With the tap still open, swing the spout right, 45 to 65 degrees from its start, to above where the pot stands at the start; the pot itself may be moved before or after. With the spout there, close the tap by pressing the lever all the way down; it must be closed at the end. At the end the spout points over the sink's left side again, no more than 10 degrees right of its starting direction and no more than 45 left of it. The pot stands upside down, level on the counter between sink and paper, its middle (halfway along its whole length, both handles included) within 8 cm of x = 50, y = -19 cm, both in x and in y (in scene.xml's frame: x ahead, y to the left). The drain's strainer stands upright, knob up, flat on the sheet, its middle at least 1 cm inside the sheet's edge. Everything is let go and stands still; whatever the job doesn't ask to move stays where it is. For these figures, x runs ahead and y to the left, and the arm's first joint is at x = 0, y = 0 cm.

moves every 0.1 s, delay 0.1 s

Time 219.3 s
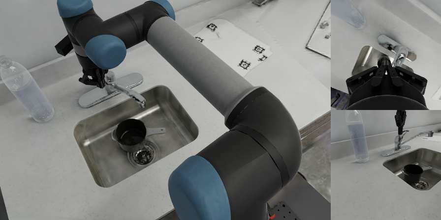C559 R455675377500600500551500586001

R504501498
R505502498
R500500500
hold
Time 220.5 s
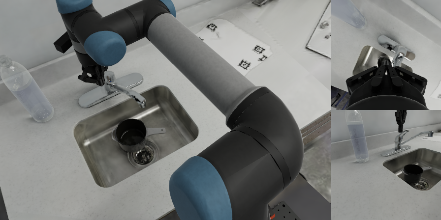C559 R455670377500600500551500586001

R516465498500494500499
R535476495500489500499
R551484493500484500499
R568493490500480500499
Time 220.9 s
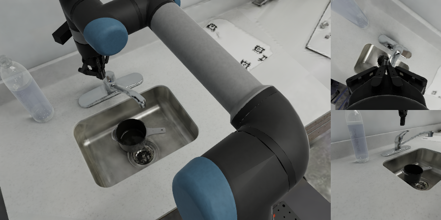C559 R459663377500600500547500588001

R580498488500477500499
R577505488500477500499
R571511489500478500499
R555524492500481500499
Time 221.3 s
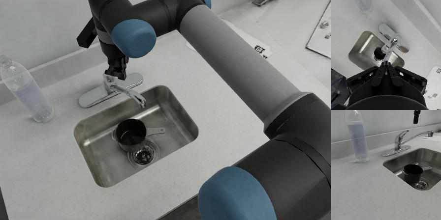C559 R476662375500600500531500595001

R541535496500483500499
R525541497500487500499
R514544497500489500499
R500536490500492500499
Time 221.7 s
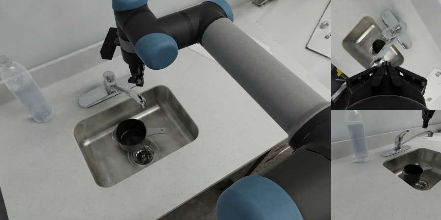C559 R488671373500600500515500599001

R489527483500494500499
R475517474500497500499
R464510466
R455505464
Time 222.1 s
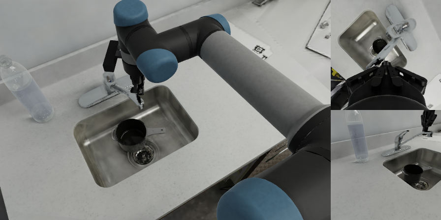C559 R485677369500600500511500599001

R448503463
R443503467
R439502471
R436502477
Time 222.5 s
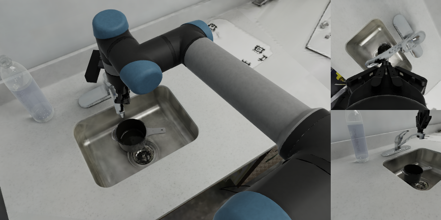C559 R473677362500600500511500599001

R435502483
R442502488
R449502492
R464502495
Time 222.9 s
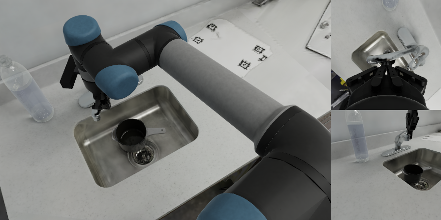C559 R460677358500600500511500599001

R476502496
R486502497
R492502497
R495502498
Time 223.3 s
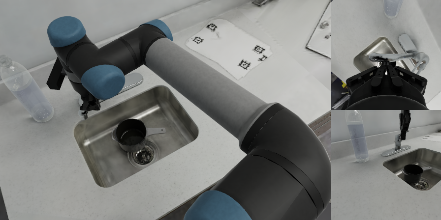C559 R453677358500600500511500599001

R498501499
hold
hold
R502500500
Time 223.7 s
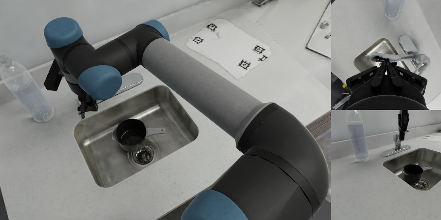C559 R452678357500600500511500599001

R502500500
R502500500
R502500501
R502499501
R502498501
R501498501
hold
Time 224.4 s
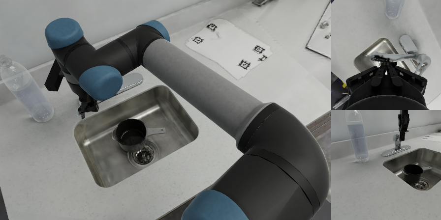C559 R452678357500600500511500599001

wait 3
R509501501500499501499
R518501501500498502499
R540502503500496503514
R560503504500494505509
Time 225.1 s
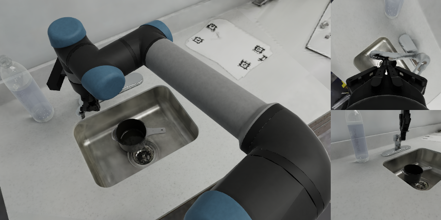C559 R454677358499600500510500599001

R578509505500493507517
R589514506500492509517
R590528508500492513514
R587541509500492516517
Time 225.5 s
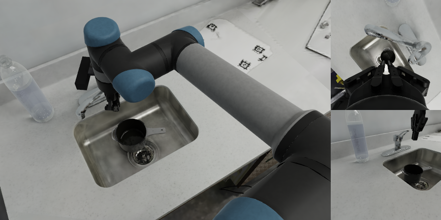C559 R471679359494600500505501600014

R579558511500492519519
R572572512500492522519
R564578512500492523518
R558580512500493523517
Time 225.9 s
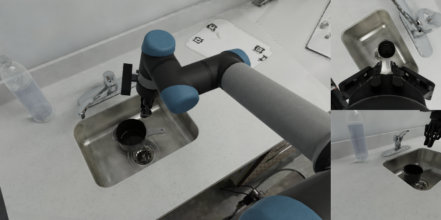C559 R493694362477597499497501600037

R546568510500494520511
R537556508499495516510
R524539504499497511500
R514525502499498507500
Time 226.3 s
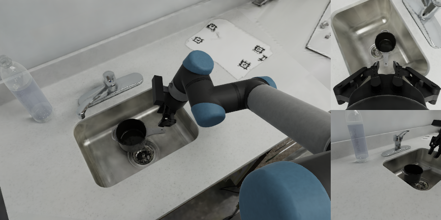C559 R503708365463593498493500600046

R507515500499499504500
R503509500
R501506499
R501504499
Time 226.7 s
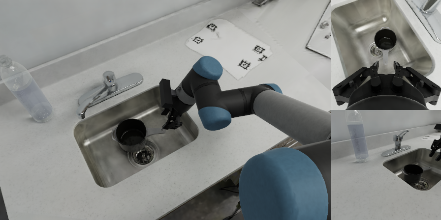C559 R505712365459591497492500600048

R500503499
R500502499
hold
hold
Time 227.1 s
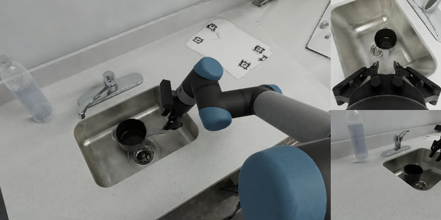C559 R506713365459591496491500600048

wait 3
R497506500
R494513499
R489524498
R485533497
R484536497
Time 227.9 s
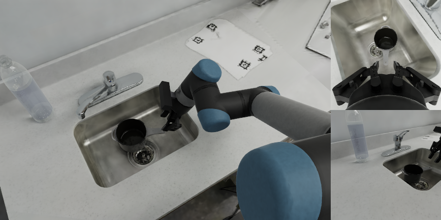C559 R504716365459591496492500600048

R483537497
R485534498
R486531498
R490523499
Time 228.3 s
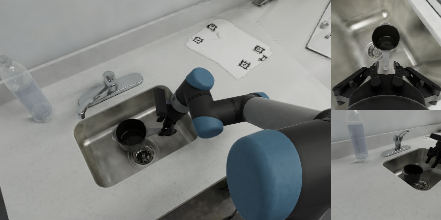C559 R501724364459591496492500600048

R493515499
R496509499
R497504499
R498502499
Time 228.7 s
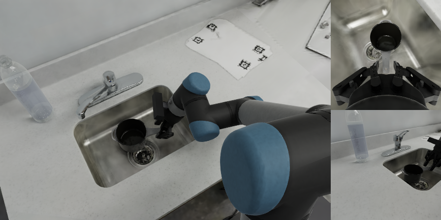C559 R499728364459591496492500600048

hold
hold
hold
hold
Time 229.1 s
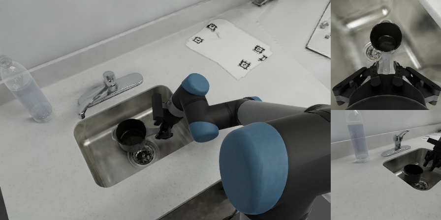C559 R498729364459591496491500600048

hold
R501499501500500500460
R501499501500500500460
R501499501500500500460
R501499500500500500460
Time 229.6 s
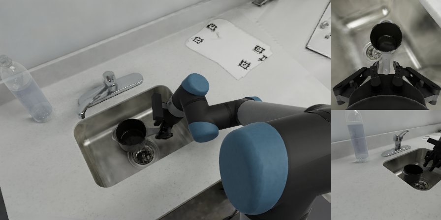C559 R498729364459591496491500600040

R501499501500500500467
R500499501500500500476
R500499501500500500476
R500499501501500500476
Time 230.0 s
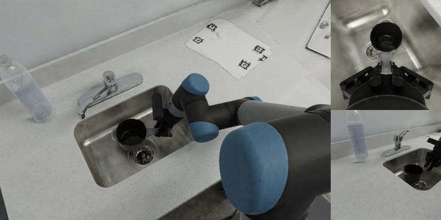C559 R499729364459591496491500600024

hold
hold
hold
hold
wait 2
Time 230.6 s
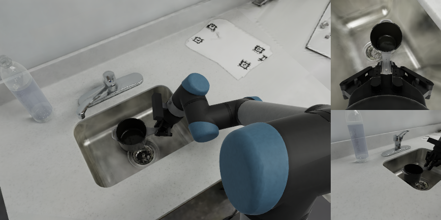C559 R499729364459591497491500600024

R501492499
R501484499
R504467498499501499490
R506453498
R511434498499504497490
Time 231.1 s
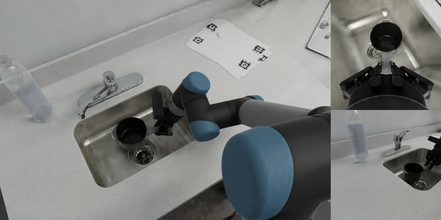C559 R499725364459591497491500600024

R515419498500506496490
R520408498500508495490
R523401497500510494490
R530402498500510489490
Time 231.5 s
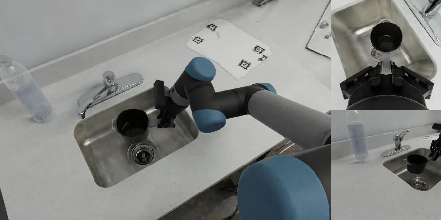C559 R502708363462592498496500600024

R536405499499510484490
R547414502498510473490
R556422504497509464490
R567431507495509454490
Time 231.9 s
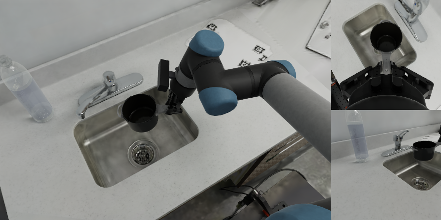C559 R510686363474597500504501600024

R575437509494508446490
R581441510493508441490
R584443511492508438490
R584450511491507437490
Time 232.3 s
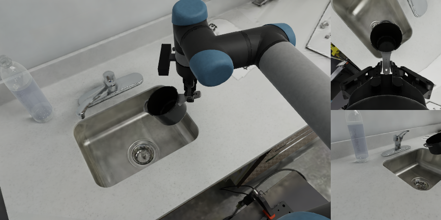C559 R528671365515599495513503599024

R584455512490507436490
R583467511489507436490
R582476511488507437490
R580490509486507437490
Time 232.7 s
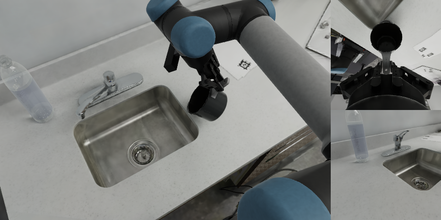C559 R549660367562577484522503598024

R579501508484507438490
R575510507484508441490
R571516507484507444490
R558516507486506455490
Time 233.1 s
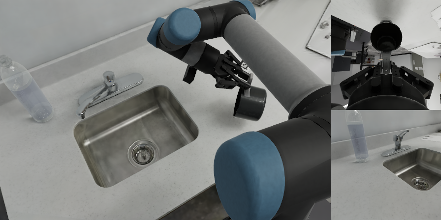C559 R568660367590533470531501595024

R546514506489504464490
R530510505492503477490
R518506504495501486490
R509504503497501492490
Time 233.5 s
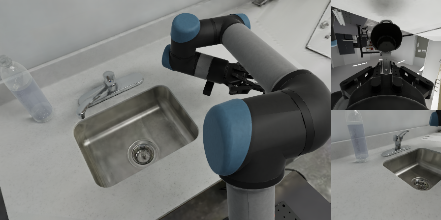C559 R580663368594500465535500594024

R504502502498500496490
R502502502
R501501502
hold
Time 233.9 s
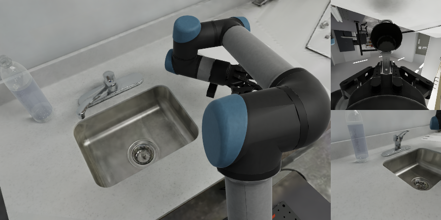C559 R582663369593495464536500593024

hold
hold
hold
hold
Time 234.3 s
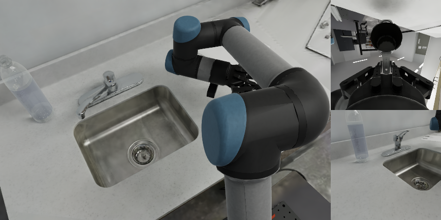C559 R582664369593494465536501593024

hold
R494506501
R489511503
R479517507
R470521511
R462522514501500501490
R457522515501500503490
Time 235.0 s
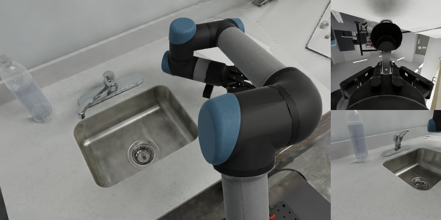C559 R578667371593495464536500593024

R454523516502500506490
R452523516503500508490
R452524517504500511490
R452526517505500513490
